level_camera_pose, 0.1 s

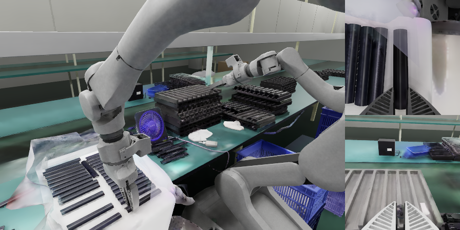R 216 264 1110, -52 46 72, 80 -4 60, 11. L -121 473 491, 11 99 9, 68 0 -73, 19. Camera 490, 0 36 93, 100 0 0
R554566528448546572580496560011 L470618373511599509568500427019

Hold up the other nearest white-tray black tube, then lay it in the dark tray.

R554566528449546572580496560005 L470618373511599509568500427013
